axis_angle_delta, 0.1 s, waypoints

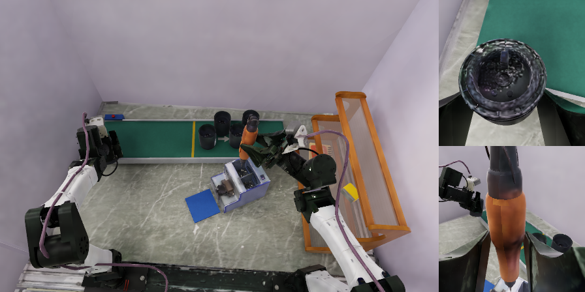R 324 -92 371, 52 82 24, 85 -53 -2, 37. L 406 415 128, 75 28 -59, 34 -94 -2, 69. Camera -101 -22 985, 54 2 -84, 6 -100 2

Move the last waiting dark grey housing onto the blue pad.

right position: -0.1 0.0 0.0; rotation: -0.83 -0.48 -0.28 0.4; gripper: 2.0
left position: -3.1 -4.2 2.1; rotation: -0.67 0.73 0.14 8.4; gripper: 5.5
